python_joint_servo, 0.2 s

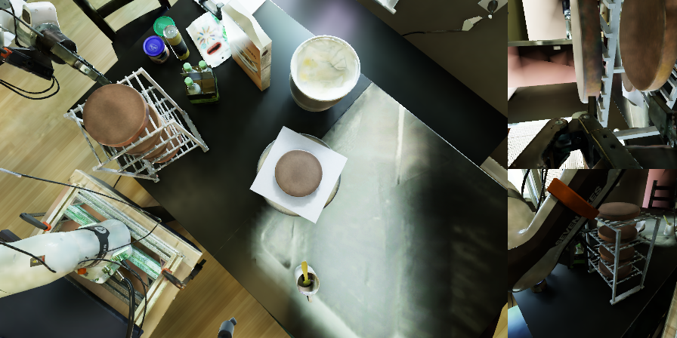R joints 49 34 -5 -95 -46 63 56, 453 164 358, -8 -98 -16, 5 16 -99, 55. Camera 430 -375 968, 7 9 -99, 54 -84 -4
arm.servo_j([0.861, 0.587, -0.092, -1.665, -0.803, 1.091, 0.977])
arm.gripper.move(0.055)

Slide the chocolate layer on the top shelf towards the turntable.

arm.servo_j([0.850, 0.585, -0.090, -1.663, -0.796, 1.092, 0.946])
